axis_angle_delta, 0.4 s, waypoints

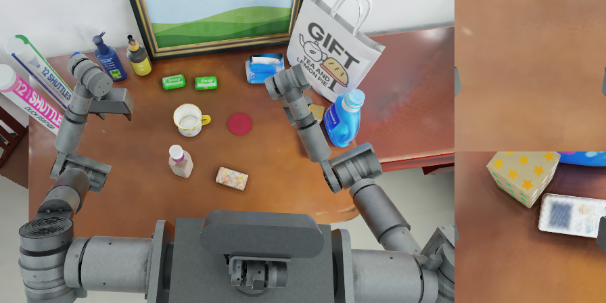R 516 -185 113, 19 -43 -88, -92 -40 0, 80. L 452 428 154, -1 0 -100, 0 -100 0, 80. Camera 4 39 1196, 32 2 -95, 5 -100 0

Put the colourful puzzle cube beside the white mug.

right position: 3.0 -3.2 0.0; rotation: -0.11 -0.02 -0.99 16.4; gripper: 8.0
left position: 0.2 -0.1 0.1
